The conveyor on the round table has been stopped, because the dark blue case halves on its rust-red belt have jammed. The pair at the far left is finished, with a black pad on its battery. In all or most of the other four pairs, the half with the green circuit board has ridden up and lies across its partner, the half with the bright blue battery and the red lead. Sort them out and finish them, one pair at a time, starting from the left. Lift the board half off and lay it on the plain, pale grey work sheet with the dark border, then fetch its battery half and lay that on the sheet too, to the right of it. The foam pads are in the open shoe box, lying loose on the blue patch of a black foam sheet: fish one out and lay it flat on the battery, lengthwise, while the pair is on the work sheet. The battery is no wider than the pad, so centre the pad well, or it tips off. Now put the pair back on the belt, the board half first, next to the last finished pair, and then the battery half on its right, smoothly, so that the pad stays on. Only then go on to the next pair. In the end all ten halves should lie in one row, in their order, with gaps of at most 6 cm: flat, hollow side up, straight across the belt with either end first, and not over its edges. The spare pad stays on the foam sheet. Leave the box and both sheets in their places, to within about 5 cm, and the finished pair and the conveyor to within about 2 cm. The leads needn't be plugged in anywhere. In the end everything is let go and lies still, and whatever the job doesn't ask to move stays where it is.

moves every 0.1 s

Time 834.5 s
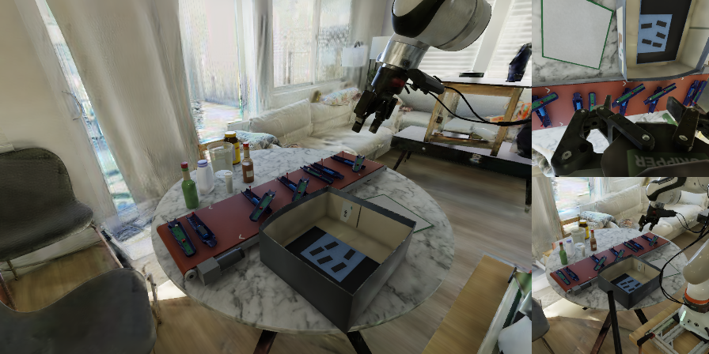C528 R566558408470595503423478440088e627463298

R498502500500501500469
R495505500500502499469
R481516500499508498471
R468527501498514497481
R448539501497522494491
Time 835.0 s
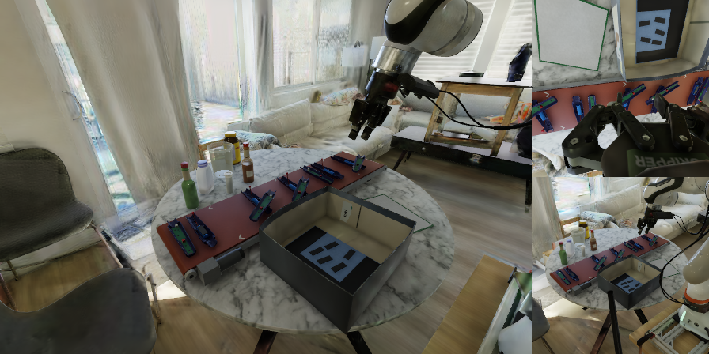C528 R561562407472596503418478446056e624463301

R433547502496527493500
R424551503495531492500
R420551506495533491500
R420550510495535490500
R419549513495535490500
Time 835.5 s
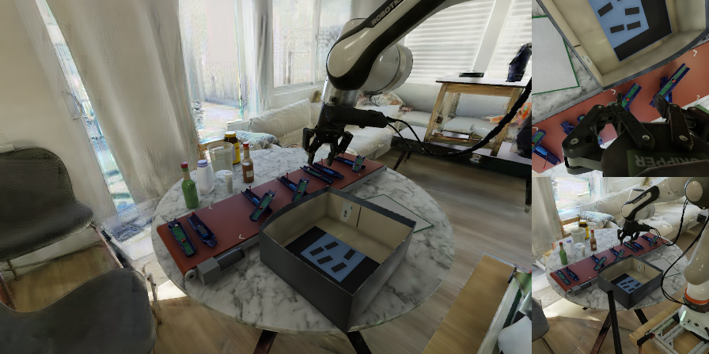C528 R534580404484599505403485483057e607465314

R418549515495535490500
R417550516495535490500
R421551516495534490500
R426551514495532490500
R442545513496525491500
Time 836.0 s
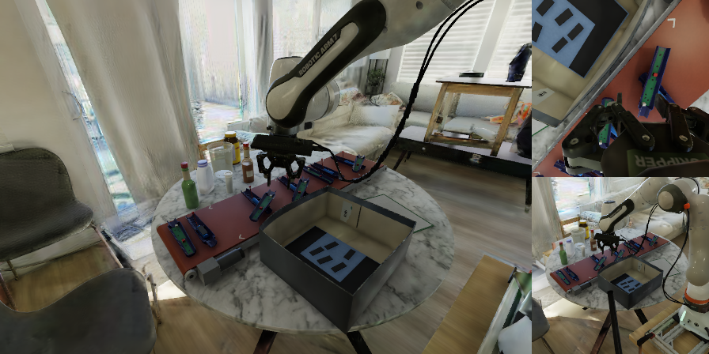C528 R506598405495600502403494525057e585476330

R456539513497519492500
R475526513498512494500
R488514512500507496500
R497504510500504497500
R500498507500503497500
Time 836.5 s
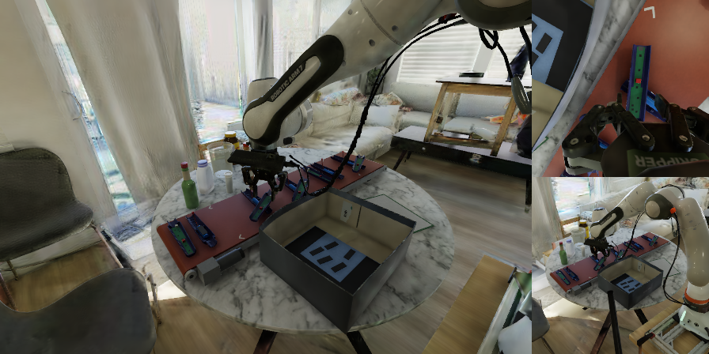C528 R497608407498600500407498536057e575486336

R501496504500502497500
R501497503500502497500
R501498502500502497500
R501499502
R501500502
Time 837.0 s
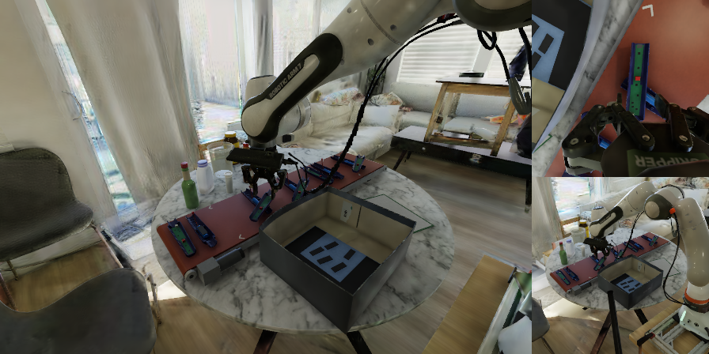C528 R497607408500600499407500538057e574486336

hold
hold
hold
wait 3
R500504499
R500508499
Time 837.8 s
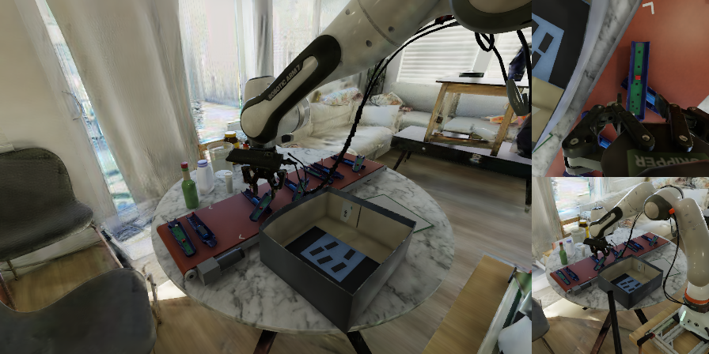C528 R497607408501600500408501538057e574487336

R499516499
R498524499
R497522500
R495518501
R494510502
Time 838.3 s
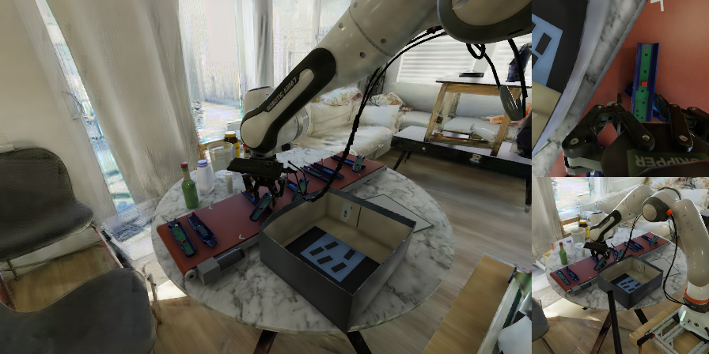C528 R498614407503600498407503538057e572489337

R494504503502500503500
R494501503502500503500
R495500503502500503500
R496500503501500503460
R496500502501500503460
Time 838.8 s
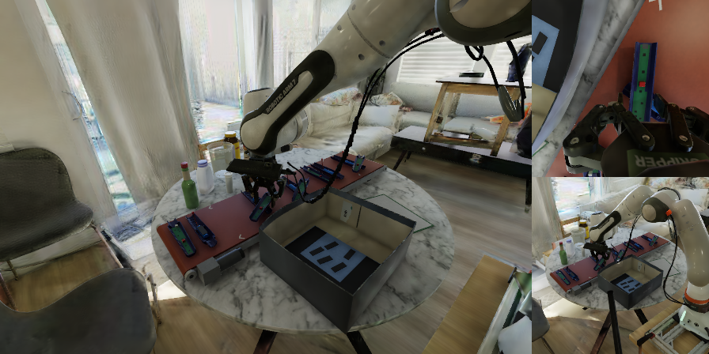C528 R497614408502600499407502538049e572490337

R497500501501500502460
R499501500500500501460
R500497499500500501465
R500493498500500501465
R503475498500499501465
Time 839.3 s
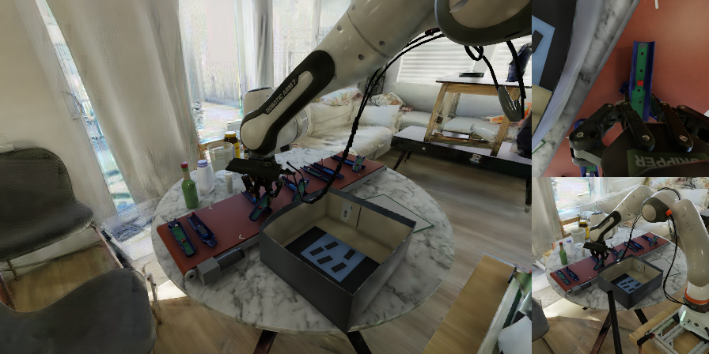C528 R496614409501600500407501538035e572490337

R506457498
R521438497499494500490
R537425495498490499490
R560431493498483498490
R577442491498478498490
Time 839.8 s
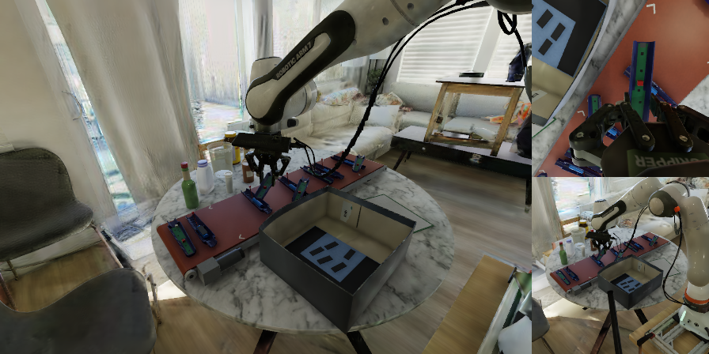C528 R502594411499600502404498530034e580481332

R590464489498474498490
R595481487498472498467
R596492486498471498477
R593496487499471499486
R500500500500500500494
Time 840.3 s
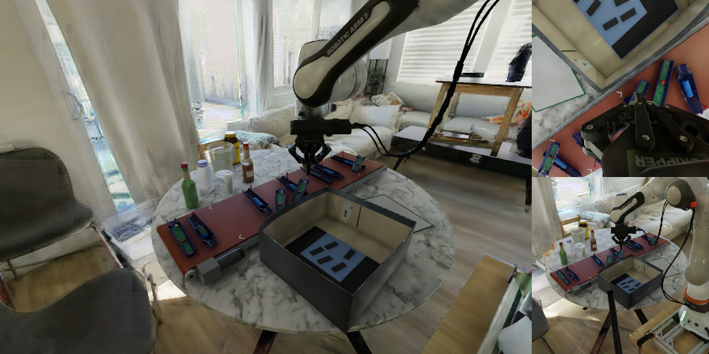C528 R533589412501600499400501501000e595470326

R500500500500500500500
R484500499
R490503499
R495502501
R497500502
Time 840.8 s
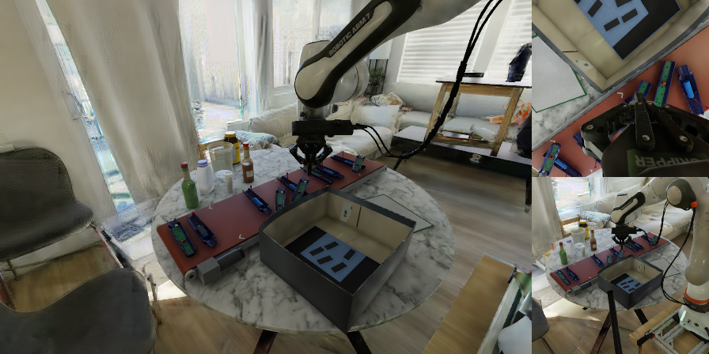C528 R532589411501600499400501502000e596470326

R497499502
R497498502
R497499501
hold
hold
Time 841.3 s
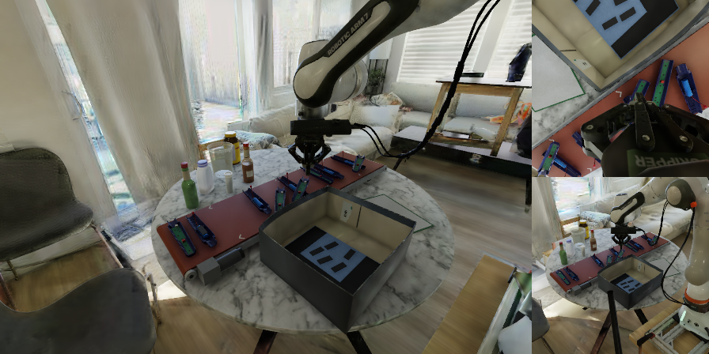C528 R530589411500600500400500502000e595470326

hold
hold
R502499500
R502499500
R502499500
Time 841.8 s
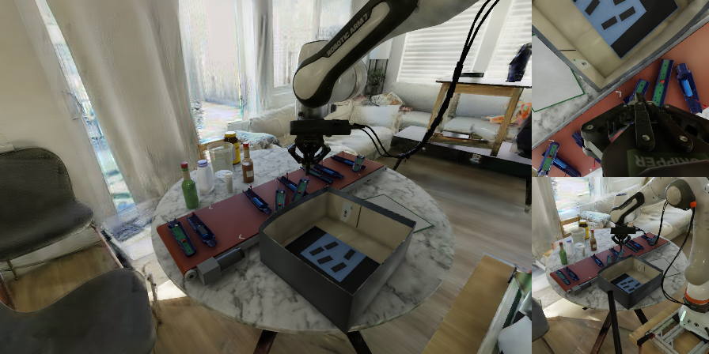C528 R530589412500600500400500502000e595471326

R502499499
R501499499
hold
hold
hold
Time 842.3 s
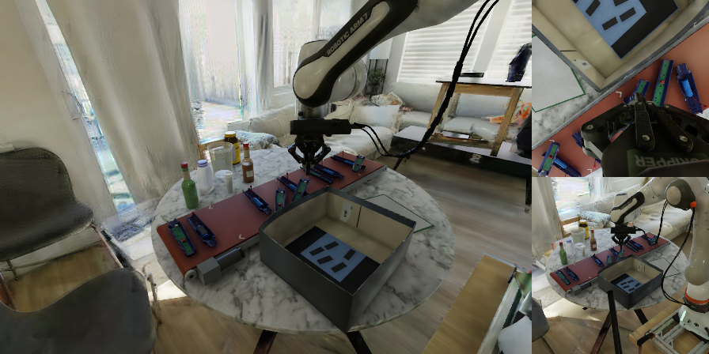C528 R531589412501600499400501502000e595471326

hold
hold
R499502500500500500540
R497504501500500500540
R485515505500501500540
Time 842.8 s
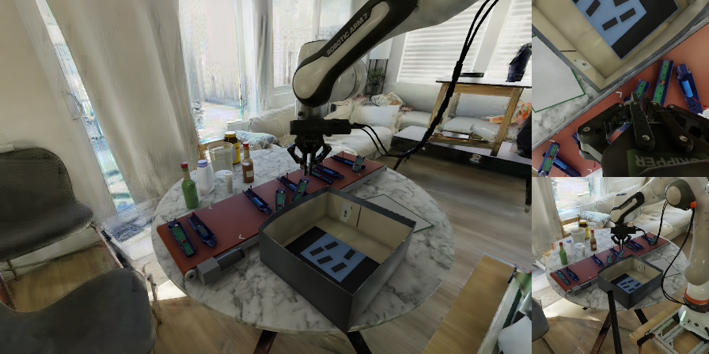C528 R530589411501600499400501502016e594471327

R474525509500502500531
R459537516501504500522
R447546521501506500513
R444551523501506501500
R445552523502506501500
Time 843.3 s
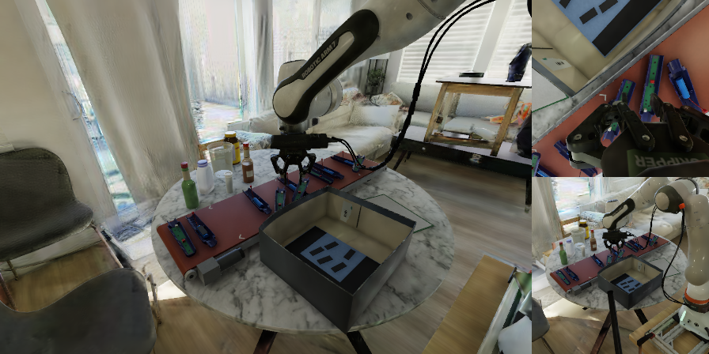C528 R518601415503600498400503506043e585479335

R458547519502504502500
R469540515501503502500
R480527510501503503500
R486516507501503503500
R489507505501502504500
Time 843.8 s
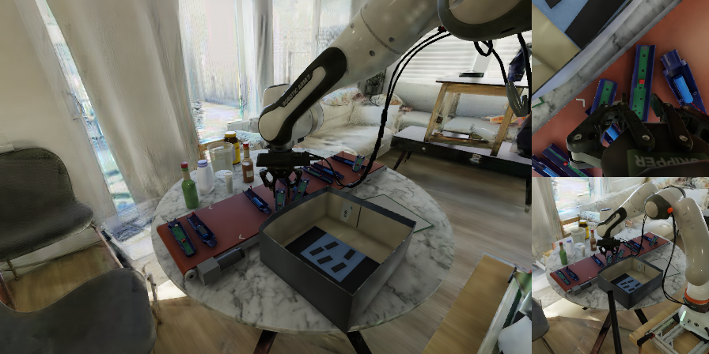C528 R511614419504600498400504508043e577488341

R490502503501502504500
R491501503501502504500
R492501502501502503500
R493502502501501503500
R493503501501501503500
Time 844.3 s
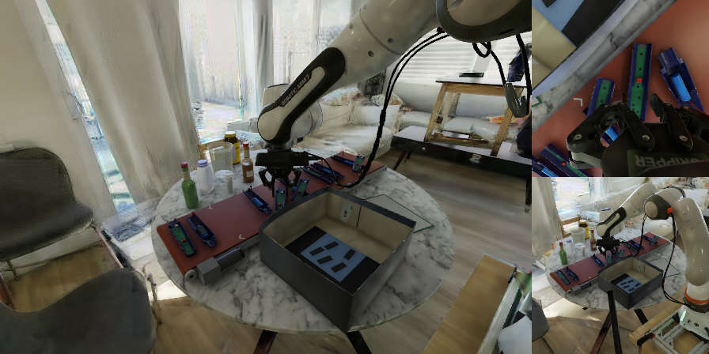C528 R510613419503600499400503509043e576489341

R494503501501501503500
R496503500
hold
hold
R502499500
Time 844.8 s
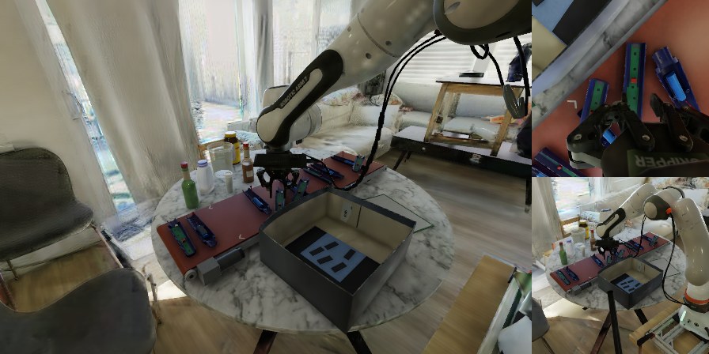C528 R508614420500600499401500510043e576489342

R503499500
R503499500
R502499499
R502499499
R501499498
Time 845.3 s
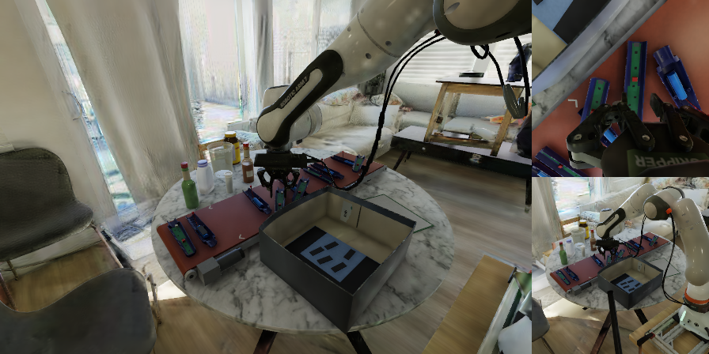C528 R509614420501600500400501510043e576489341

R501499498
R501499498
R501499499
R501498499
R501498499
R501498499
R501498499
hold
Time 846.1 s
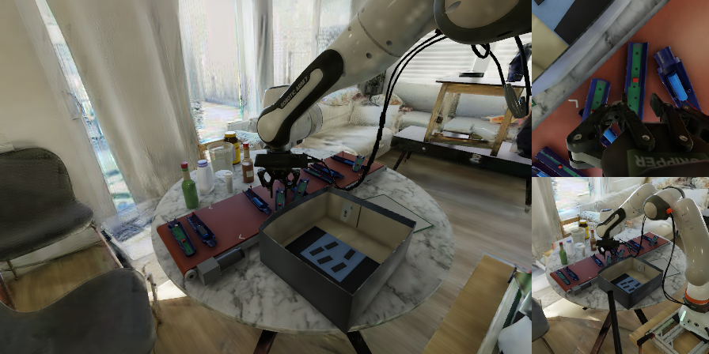C528 R509614420501600500400501509043e576489341

hold
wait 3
R500503500
R500506500
R501511500
R502516500
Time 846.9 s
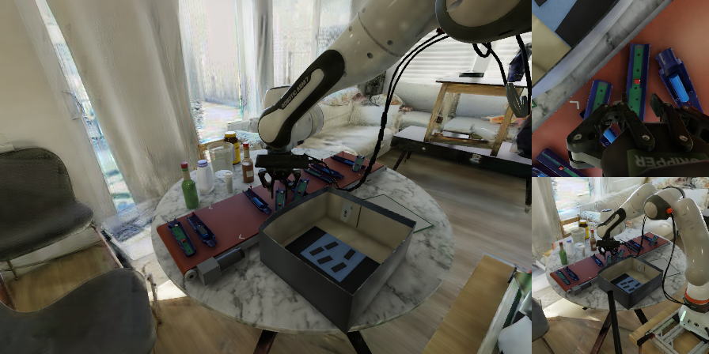C528 R510615419500600499400501509043e576489341

R501515501
R500514502
R499511503
R498508503
R497507504
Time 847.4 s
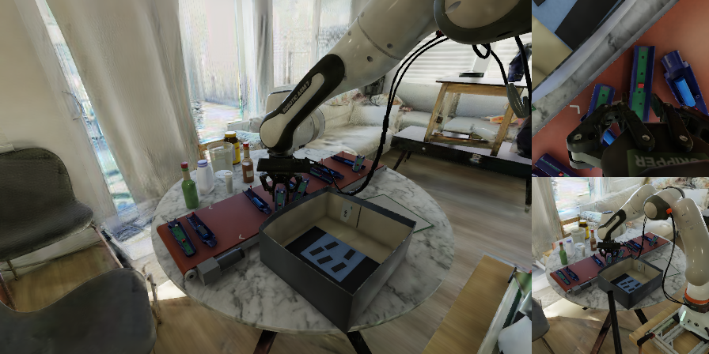C528 R510617418501600499400501509043e576489341

R497506504
R497506504
R497506504
R497506504
R497504504
R497502504
R497500503
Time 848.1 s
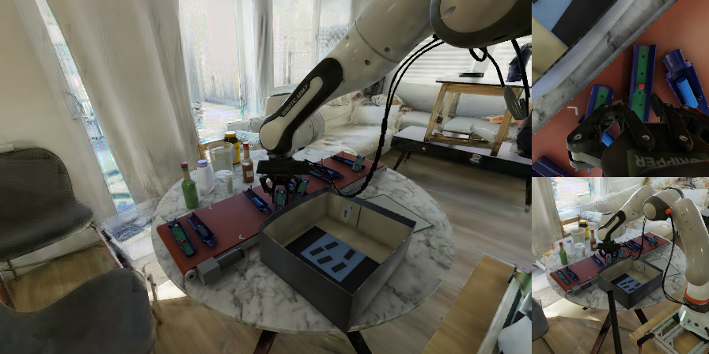C528 R510619419501600500400501509043e575490342

R498499502
hold
hold
hold
hold
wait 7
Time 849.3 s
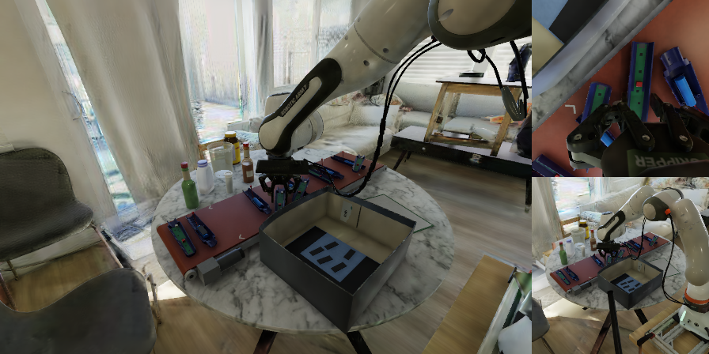C528 R510619419500600500400500509043e575491342

hold
hold
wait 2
R500499500500500500460
R500499500501500500460
R500499500501500500460
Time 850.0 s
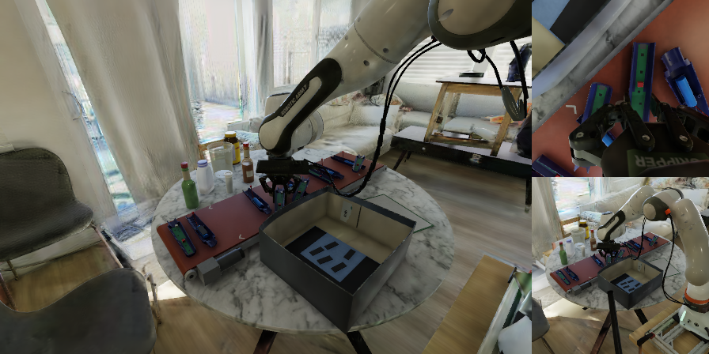C528 R510619419501600500400501509036e575490342

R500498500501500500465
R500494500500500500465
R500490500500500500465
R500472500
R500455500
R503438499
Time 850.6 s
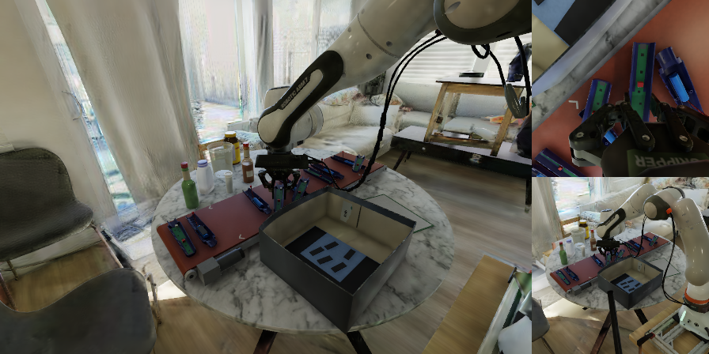C528 R509613419500600499400500509035e577488341

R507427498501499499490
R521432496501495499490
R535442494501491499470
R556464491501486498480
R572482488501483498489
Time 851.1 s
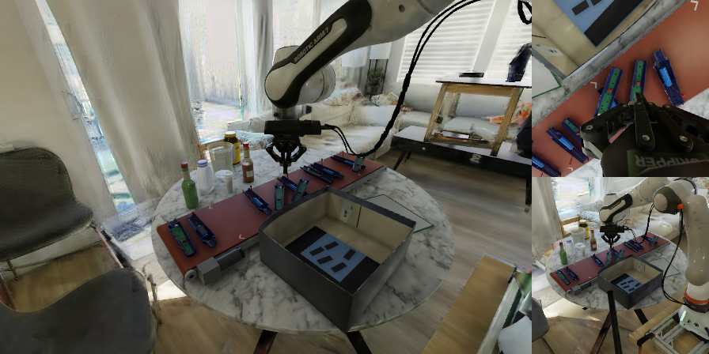C528 R514591420499600499400499503002e585479334

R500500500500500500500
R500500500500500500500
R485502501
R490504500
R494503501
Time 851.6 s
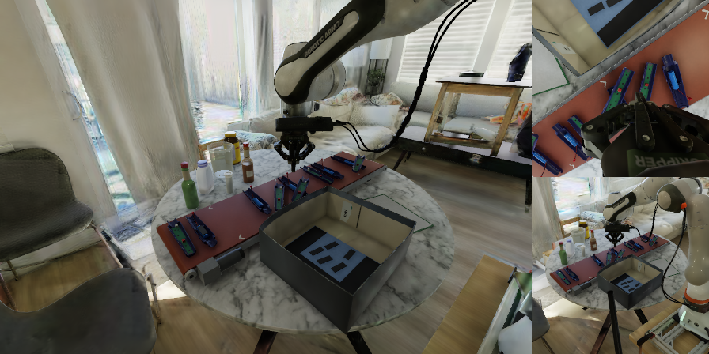C528 R520589419499600498400499497000e588476333

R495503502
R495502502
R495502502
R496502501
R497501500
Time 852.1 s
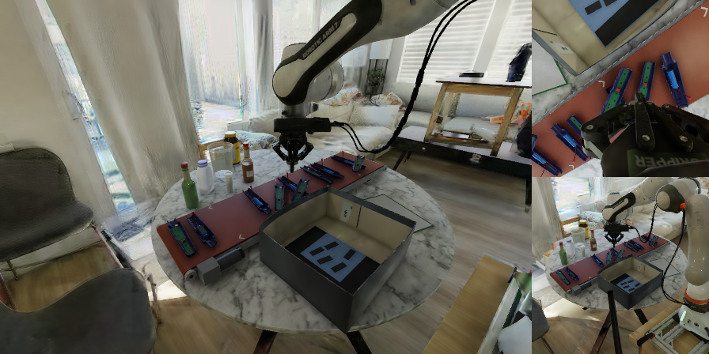C528 R519590419499600498400499498000e587477333

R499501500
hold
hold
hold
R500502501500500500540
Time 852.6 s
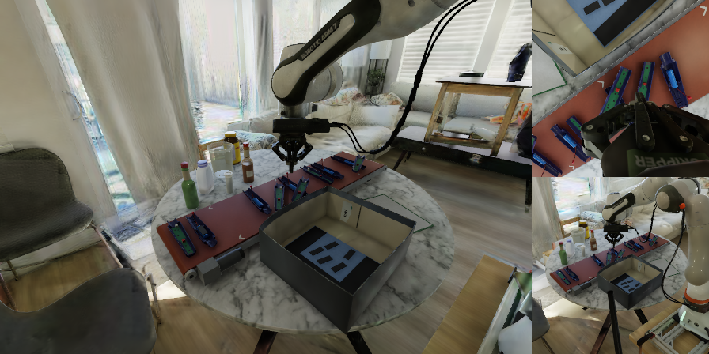C528 R519590419499600498400499499000e587477333

R498505502500501500540
R491519508501502499540
R484533513501504499540
R476548520502505499534
R469558526503507500525
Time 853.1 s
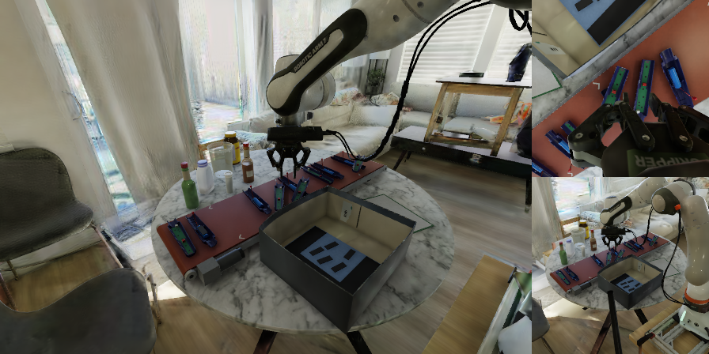C528 R516598421501600498400501503043e583482337

R471557526503506500516
R474552524502505500507
R481536518502503501500
R487521514502502502500
R492508510502501502500
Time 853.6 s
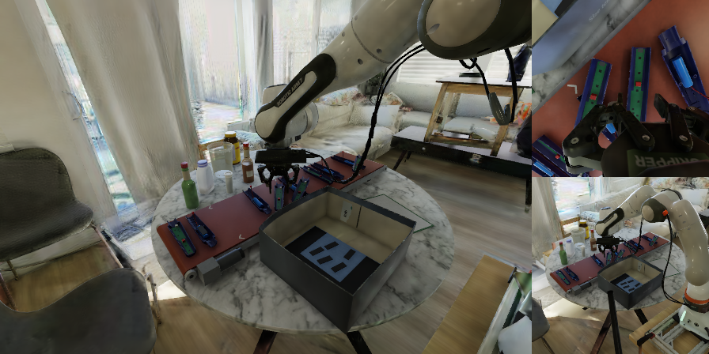C528 R509615426503600499400503508055e574493344

R494501508502501502500
R496498506
R497499505
R498500504
R499501503
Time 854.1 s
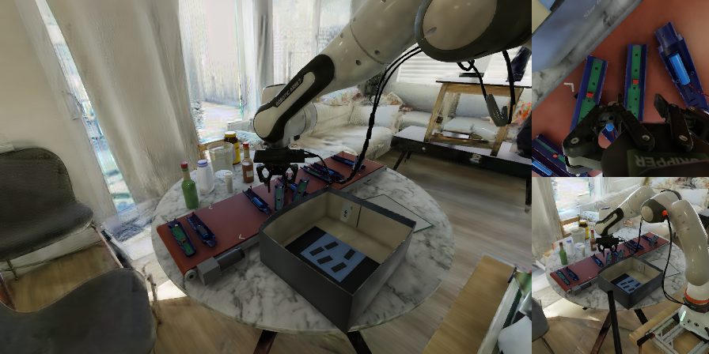C528 R508614427502600499400502508055e574494345

R499501503
R500501503
R501501502
hold
hold
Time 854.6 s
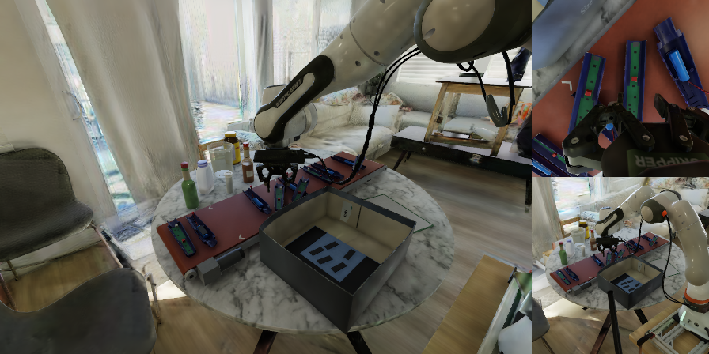C528 R508615429501600500400501509055e573494345

hold
hold
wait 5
R501503499
R501506499
R502512499500498501500
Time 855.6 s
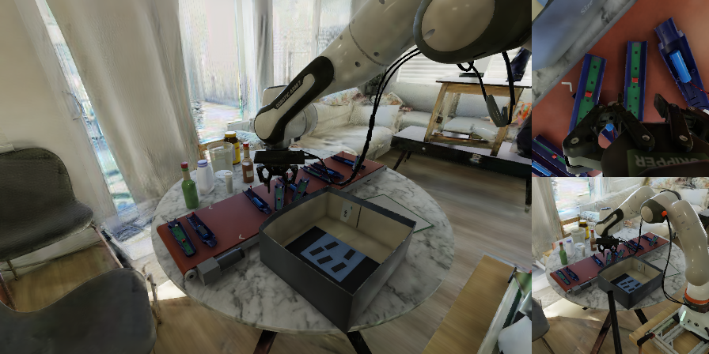C528 R508615428501600500400501509055e573494345

R503517499
R503515499
R503512499
R501506500
hold
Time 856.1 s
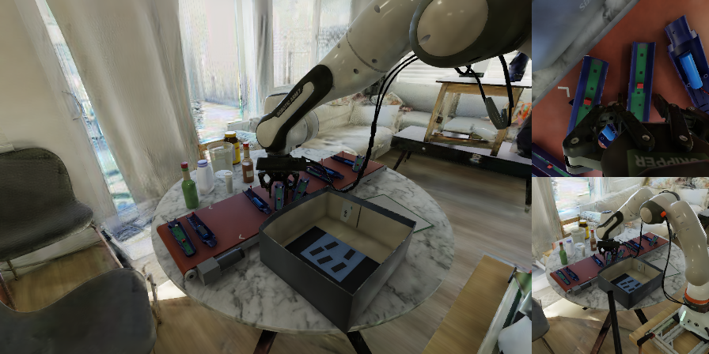C528 R509620428501600501400501508055e573495346

hold
hold
R500499501499498500460
R500499501499499500460
R500499501499499500460
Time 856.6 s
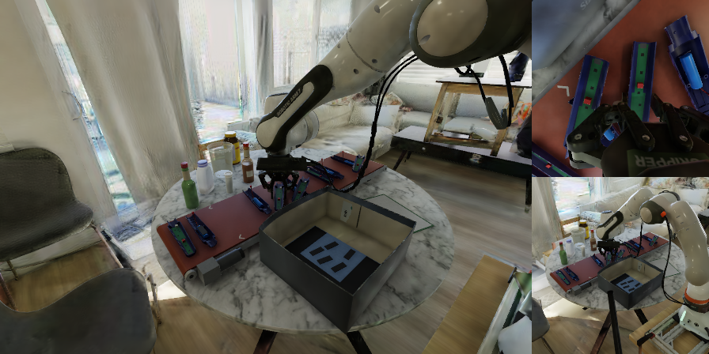C528 R509620428501600501400501507039e573495346

R500498501499500500460
R499499500499500500464
R499499499499500500464
R498495499499500500464
R498492499
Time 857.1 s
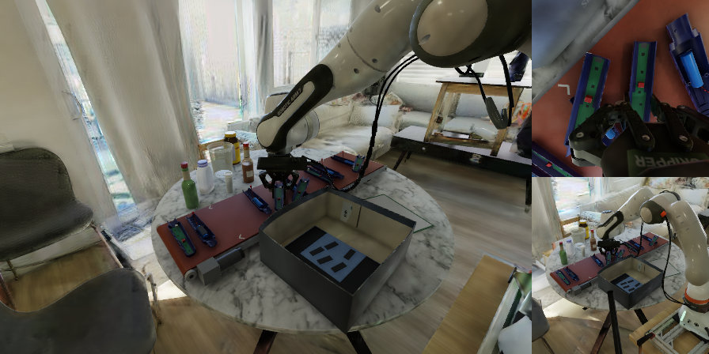C528 R510620428500600501400500507036e573495346

R499484499
R500476498
R501470497
R502467497
R503475496
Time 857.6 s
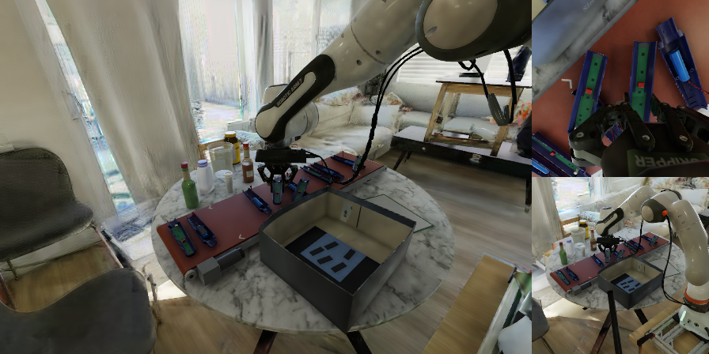C528 R508613429500600501400500507036e574493345

R504483496
R505491496
R505495496
R505496496
R505496497
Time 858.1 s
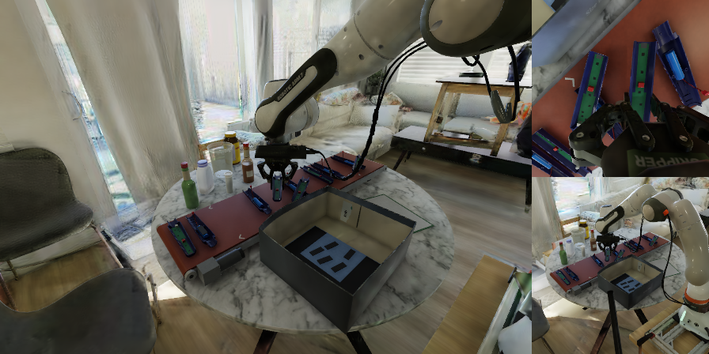C528 R508611428500600500400500507036e575492344

R504496497
R504496498
R503497499
R503498499
R503500499
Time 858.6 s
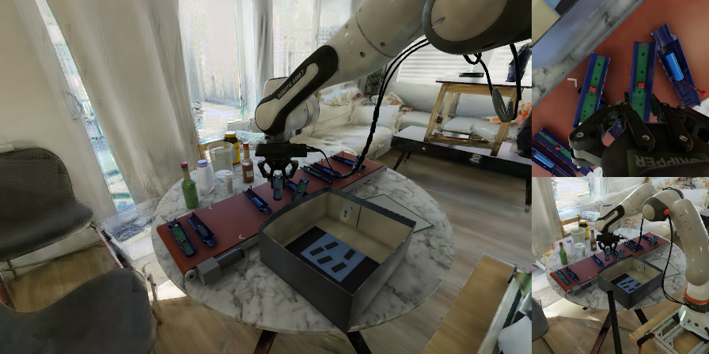C528 R509610428500600499400500507036e575492344

R503501499
R502501500
hold
hold
hold
R500496501
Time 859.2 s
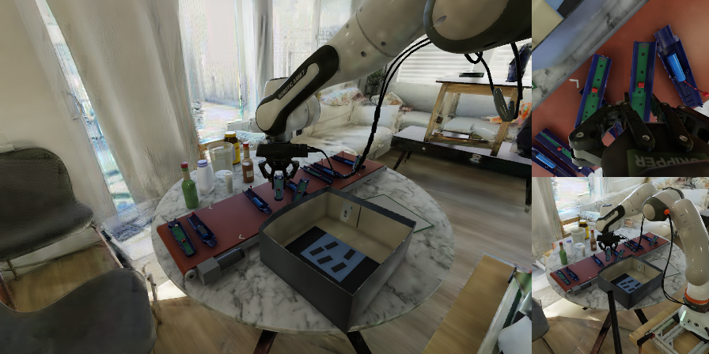C528 R509610428500600499400500507036e576491343

R499491501
R502475500501499500490
R505459498
R522453493500495500490
R537452489500491500490
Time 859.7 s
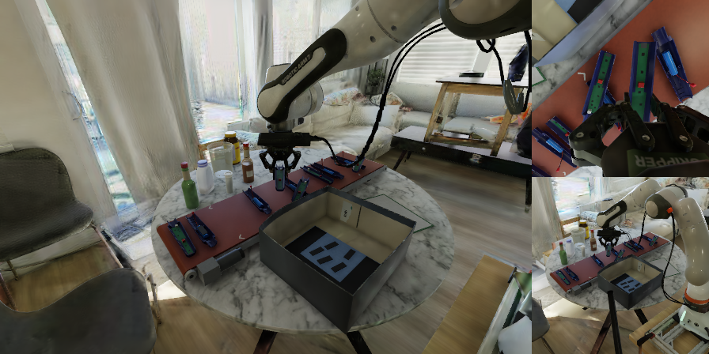C528 R511599428500600501400500504036e579486340

R561467482499485500490
R578481477499480499490
R591493474499477500490
R594498473500476501490
R594499473501475502490
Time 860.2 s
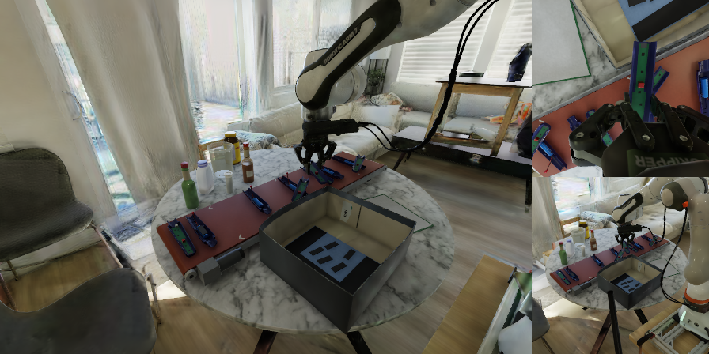C528 R541593422502600498402502480036e594473331

R592498473502475502490
R590502474503475502490
R589506475503475503490
R583523477503476503490
R578537481503477503490
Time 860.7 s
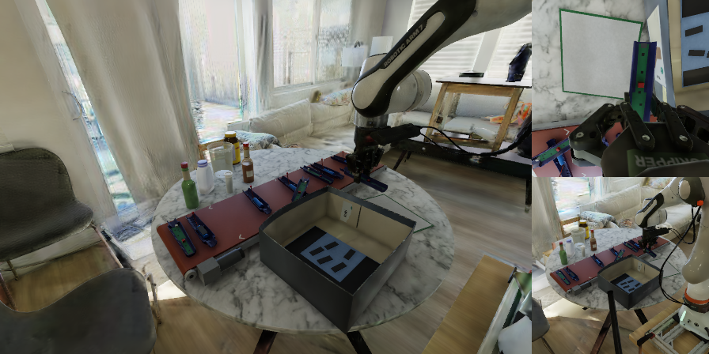C528 R577598412502600498413500451036e609466322

R559550487503482502490
R542558493503486501490
R520558501503492501490
R506558508503496501490
R499549513503498501490
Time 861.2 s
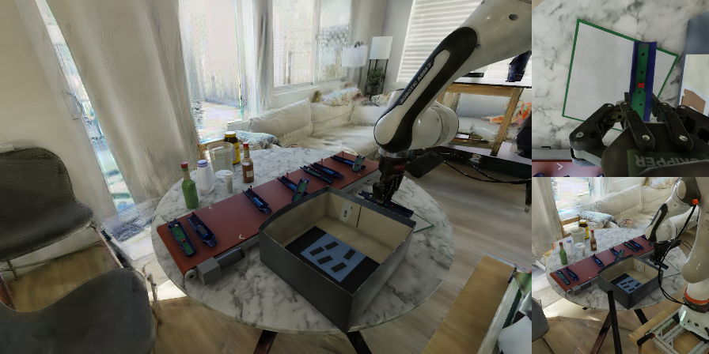C528 R591617405501600499420500439036e608468327

R497542515
R496528516
R496517517
R496511518
R495509519502501502490
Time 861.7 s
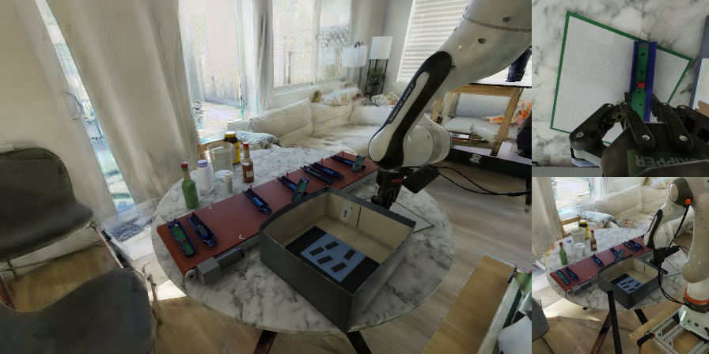C528 R592626405502600499421501438036e604472334

R495509518502501502490
R496510518502501502490
R496509518503500502490
R496507517503500501490
R496506517
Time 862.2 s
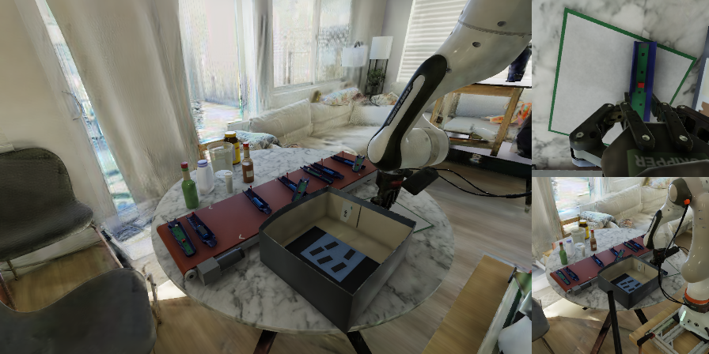C528 R592628405501600499421500438036e603473336

R495505517
R495504517
R495504517
R496504514
R498504510
